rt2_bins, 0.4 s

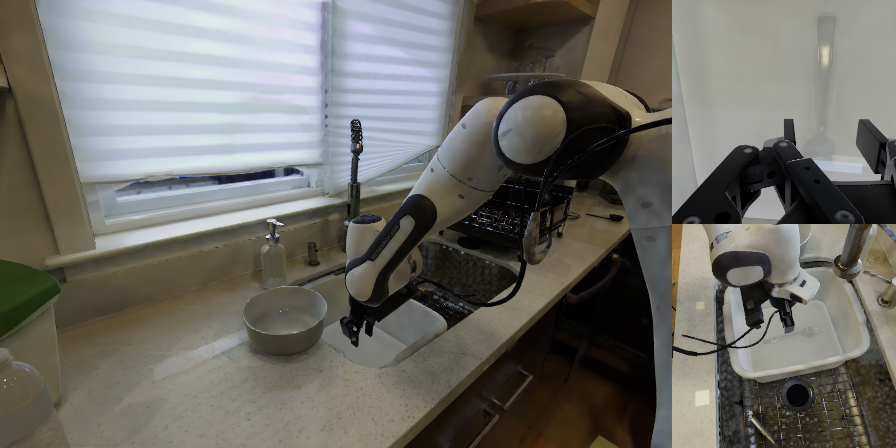R 590 -4 -99, 6 -7 -100, -17 98 -8, 50. Camera 37 447 473, 79 -51 -34, -54 -84 2

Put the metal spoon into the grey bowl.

0 128 128 128 128 128 128 108
